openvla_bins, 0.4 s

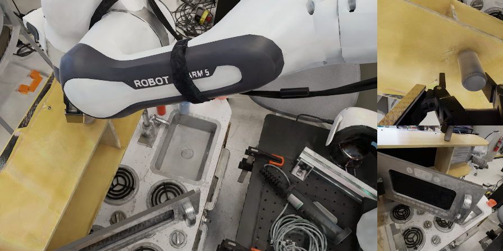R -222 -37 668, -26 47 84, 8 88 -47, 50. Camera 1090, 0 -48 -88

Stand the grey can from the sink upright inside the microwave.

128 129 130 123 78 156 144
